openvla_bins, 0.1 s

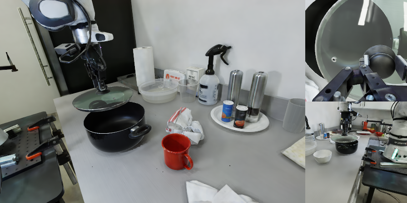R -215 -61 617, 8 90 43, -69 -26 68, 45. Camera 409, -9 -90 -44

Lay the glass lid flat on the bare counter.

124 126 133 128 127 128 15
